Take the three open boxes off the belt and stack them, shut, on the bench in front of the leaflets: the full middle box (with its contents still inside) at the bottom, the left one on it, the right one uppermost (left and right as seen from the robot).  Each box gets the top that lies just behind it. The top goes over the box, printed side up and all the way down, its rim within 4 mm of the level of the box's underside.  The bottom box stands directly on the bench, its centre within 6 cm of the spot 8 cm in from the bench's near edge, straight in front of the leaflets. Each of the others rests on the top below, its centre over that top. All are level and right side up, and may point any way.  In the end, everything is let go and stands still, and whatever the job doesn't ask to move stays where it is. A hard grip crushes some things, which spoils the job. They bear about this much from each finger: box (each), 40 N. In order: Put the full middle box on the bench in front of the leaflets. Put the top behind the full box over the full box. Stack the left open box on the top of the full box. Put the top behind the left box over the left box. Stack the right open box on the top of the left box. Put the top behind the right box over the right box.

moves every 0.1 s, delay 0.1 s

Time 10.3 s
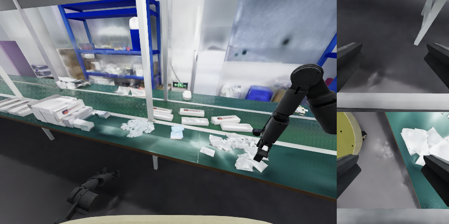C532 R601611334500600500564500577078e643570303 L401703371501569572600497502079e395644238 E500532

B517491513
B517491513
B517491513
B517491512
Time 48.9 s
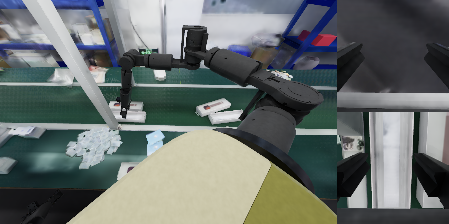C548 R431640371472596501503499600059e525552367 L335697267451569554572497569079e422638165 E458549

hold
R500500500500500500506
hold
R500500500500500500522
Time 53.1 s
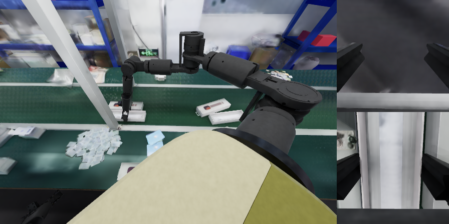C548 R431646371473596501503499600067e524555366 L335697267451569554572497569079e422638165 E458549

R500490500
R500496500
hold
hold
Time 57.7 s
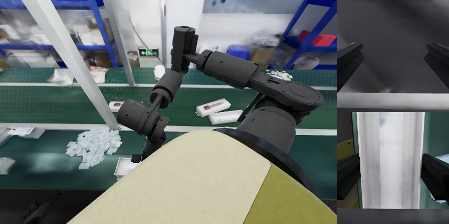C548 R472639288473596502504499600067e511550354 L335697267451569554572497569079e422638165 E458549

R500506500
R500506500
R500503500500500500514e501496501
R500501500500500500511e501494501
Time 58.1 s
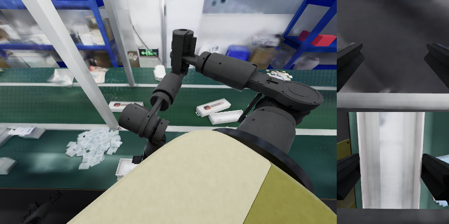C548 R472641288473596502504499600068e511551354 L335697267451569554572497569079e422638165 E458549

R500500500500499500509
hold
hold
hold
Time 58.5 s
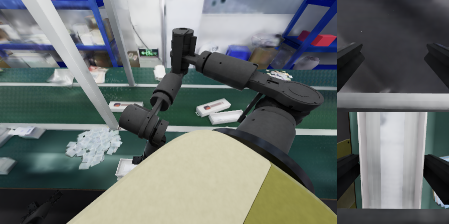C548 R472641288473596502504499600075e511550354 L335697267451569554572497569079e422638165 E458549

hold
R500494500
R500488500
R500485500
R500486500
R500486500
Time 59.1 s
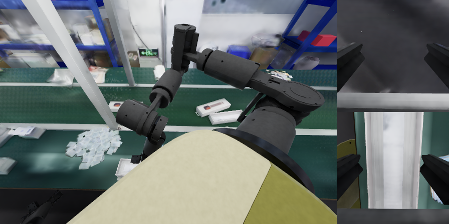C548 R472636287473596501504500600075e511547354 L335697267451569554572497569079e422638165 E458549

R500490500e503487500
R500496500e502490500
hold
hold
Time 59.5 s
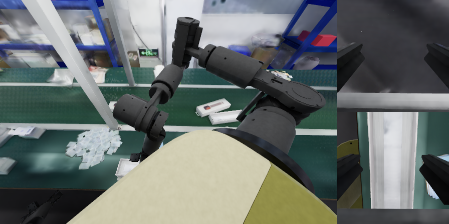C548 R472633288473596502504499600075e512544354 L335697267451569554572497569079e422638165 E458549

hold
R498500501e501500502
R493500504e503501503
R487500508e505501505
R481500513499500500500e507502508
R475500518e509503510
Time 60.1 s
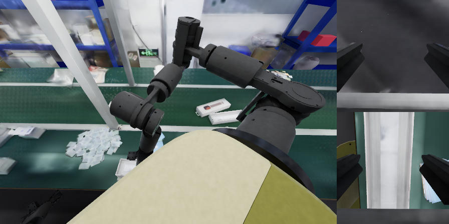C548 R467633291472596501502499600075e513544355 L335697267451569554572497569079e422638165 E458549

R470500525499500499500e509503510
R467501531e511503511
R465501539499501500500e512504513
R464502547499500501500e514504514
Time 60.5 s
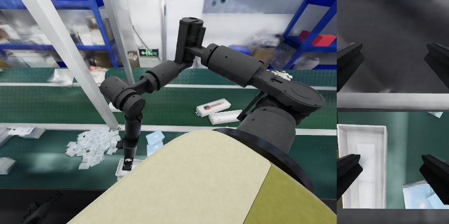C548 R453633304473596500501500600075e517545360 L335697267451569554572497569079e422638165 E458549

R464502555e515504514
R466503562500501502500e515505513
R470503568501502503500e516505513
R476504573502501503500e516505513
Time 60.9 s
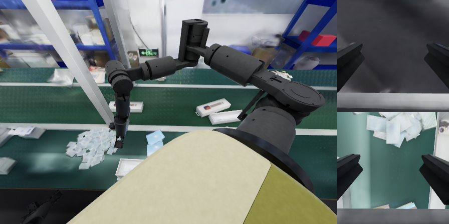C548 R438634329470595501500499600075e523547365 L335697267451569554572497569079e422638165 E458549

R481504577502501503500e516505512
R488504579503502502500e515504511
R494504578504502502500e514504509
R500504573504502502500e514504509
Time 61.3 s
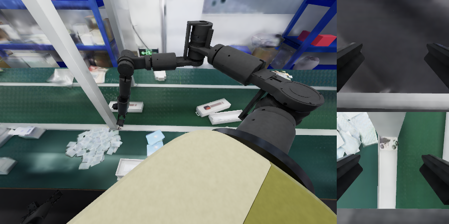C548 R432635362467594506500494600075e529549369 L335697267451569554572497569079e422638165 E458549

R504505567504502502500e513503508
R507504559504501501500e511503506
R508503548503501501500e508502505
R507502535502501501500e506502504
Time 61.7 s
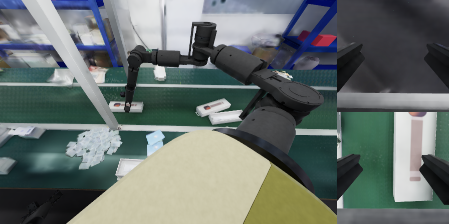C548 R434637387465593511502489599075e534550372 L335697267451569554572497569079e422638165 E458549

R505501520e503501502
R502500507e500500500
hold
hold
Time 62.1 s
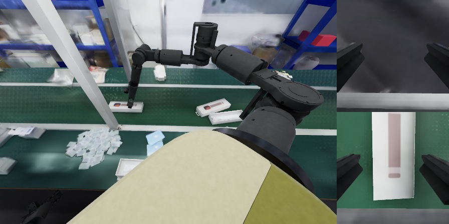C548 R436637392465593512503488599075e535551373 L335697267451569554572497569079e422638165 E458549

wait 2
R495504501
R491508502501500500500
R490510501
R490510501
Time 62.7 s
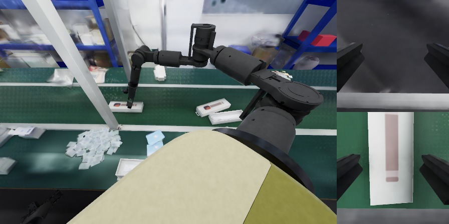C548 R433640393465593513503487599075e532552372 L335697267451569554572497569079e422638165 E458549

R490510502
R492507501501499500500
R497507501
R499509501
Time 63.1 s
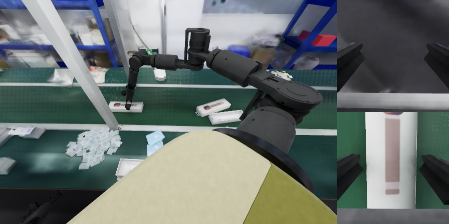C548 R430643394465593513502487599075e529554370 L335697266451569554572497569079e422638165 E458549

R500506503
R500502505
R500501504498499500500
R500502502497499499500
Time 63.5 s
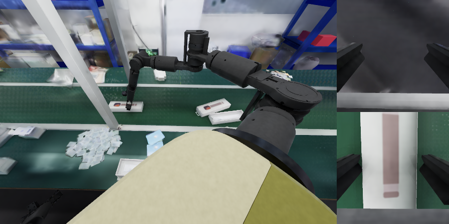C548 R430645396464593513501487599075e528556369 L335697267451569554572497569079e422638165 E458549

R500503502497499500500
R500505500496499500500
R500507500495500500500
R500507500494500500500
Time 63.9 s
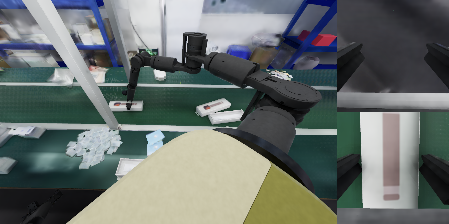C548 R430647397465593507500492600075e526558368 L335697267451569554572497569079e422638165 E458549

R499509498494500500500
R499511497494501500500
R500507498497500500495
R500502499499500500495
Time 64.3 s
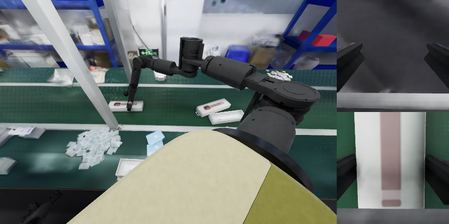C548 R430650397465594501500499600075e523560365 L335697266451569554572497569079e422638165 E458549

R500500500500500500495
R500500500500500500506
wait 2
R500494500
R500488500
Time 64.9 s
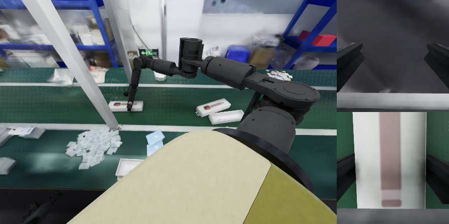C548 R430650396465594501500499600074e523560365 L335697266451569554572497569079e422638165 E458549

R500485500
R500485500
R500485501
R500485501
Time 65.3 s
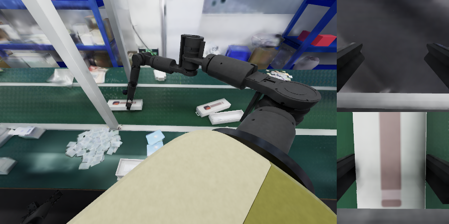C548 R430645395465594500499500600074e523558366 L335697266451569554572497569079e422638165 E458549

R500485500
R500489500
R500494500
hold
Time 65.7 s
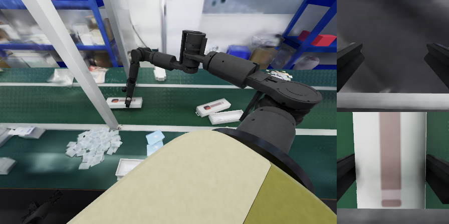C548 R430640395465594500499500600074e524555366 L335697266451569554572497569079e423638165 E458549

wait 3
B497498500
B493495500
B490492500
B486490500
B485490500
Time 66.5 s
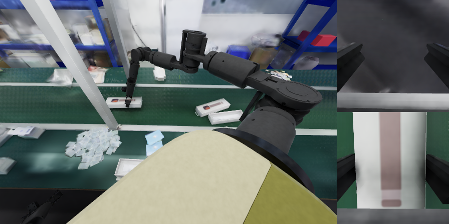C548 R431640395465594500499500600074e525555366 L337697266451569554572497569079e423638165 E458549

B485490500
B485490500
B485490500
B485490500
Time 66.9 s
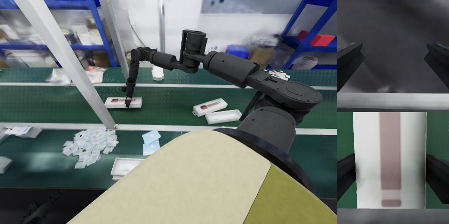C548 R431641394465594500500500600074e524556364 L335698266452569554572497569079e422640164 E458549

B484490500
B484490500
B488493500
B492495500
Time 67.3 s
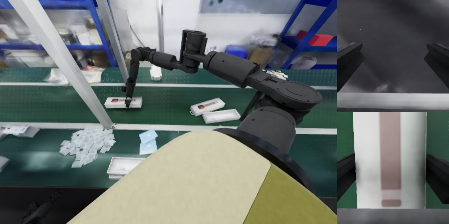C548 R433641398465594501501500600074e525556367 L336697271452569555573497568079e421639168 E458549

hold
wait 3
Re502500501
R502498499e506499504
R505495496e512498508
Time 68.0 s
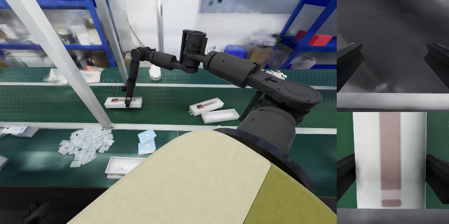C549 R426640393465594500501500600074e521556365 L331697266452569554573497569079e416639164 E458549

R508494494e518497512
R512493492500501501500e523496515
R516493489e528496516
R520494486e529496516
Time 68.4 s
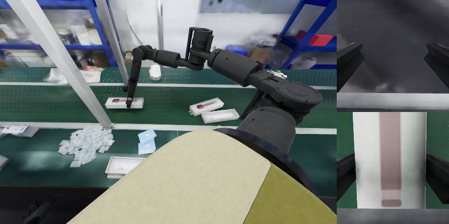C549 R431638389465594500502501600074e529554370 L331697266452569554573497569079e416639164 E458549

R524495482e531496514
R528496479499500500500e533495514
R531498477498500499500e532495512
R532499477e531496510
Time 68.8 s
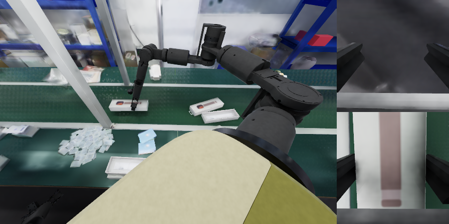C549 R442636380465594499502502600074e542553375 L331697266452569554573497569079e416639164 E458549

R531500476499500499500e530497508
R530501477498500499500e527497506
R526501481e523497505
R520500486e517498503
